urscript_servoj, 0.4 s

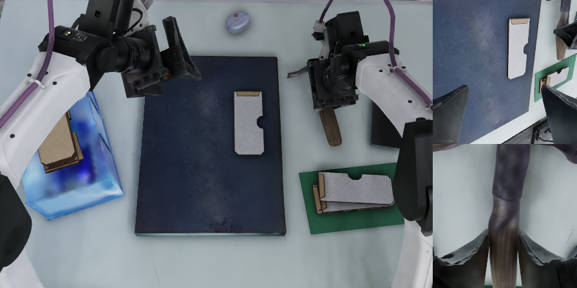R joints 11 124 94 -40 0 2, 453 -221 33, 34 6 -94, 15 -99 -1, 31. L joints -18 109 95 -40 20 -34, 421 85 177, 42 -51 -75, 3 -82 57, 84. Camera -4 2 880, 39 1 -92, 2 -100 0
servoj([0.1860, 2.1691, 1.6407, -0.6982, 0.0003, 0.0314]) # right
rq_move(162) # right
servoj([-0.3195, 1.9086, 1.6568, -0.6953, 0.3564, -0.5983]) # left
rq_move(4) # left

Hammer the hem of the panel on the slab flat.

servoj([0.1858, 2.1920, 1.6245, -0.6908, 0.0055, 0.0387]) # right
rq_move(200) # right
rq_move(5) # left
